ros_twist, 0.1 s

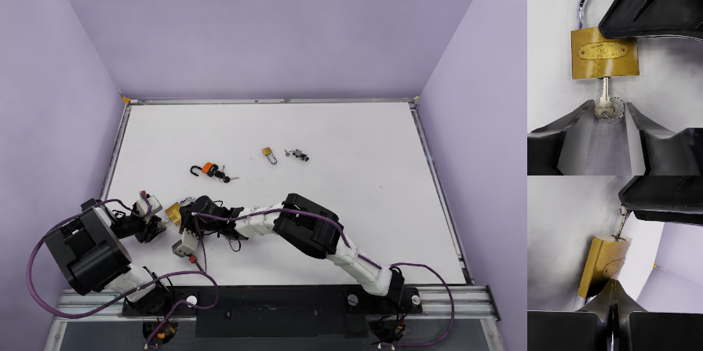R 270 279 27, 21 83 -51, 11 50 86, 0. L 230 339 27, 52 -63 -58, -79 -62 -4, 29. Camera -156 7 953, 51 1 -86, 0 -100 -2

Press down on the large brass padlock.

right_twist: {linear: {x: 0.000, y: 0.000, z: 0.000}, angular: {x: 0.00, y: 0.00, z: 0.00}}
right_gripper: {position: 0.000}
left_twist: {linear: {x: 0.005, y: -0.003, z: 0.001}, angular: {x: 0.00, y: 0.00, z: 0.00}}
left_gripper: {position: 0.000}
